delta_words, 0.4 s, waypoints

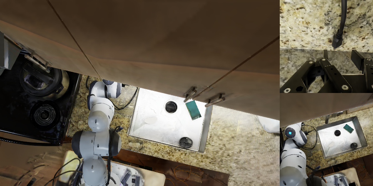R -143 1539 472, 7 86 50, -99 1 14, 45. Camera 1761, 0 98 18, 100 0 0

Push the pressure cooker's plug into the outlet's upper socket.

R right 2 down 41 away 10 tipaway 0 open 1
